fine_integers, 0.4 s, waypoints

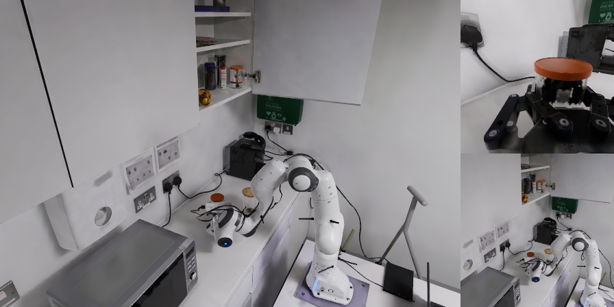R 617 -3 108, 63 -77 -5, -78 -63 -1, 72. Camera -147 1131 1071, 46 -77 -43, -86 -51 0
61685,-337,10827,17433,-8413,16604,7228

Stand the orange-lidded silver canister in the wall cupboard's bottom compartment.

60066,-2449,27877,17592,-8338,16315,3212
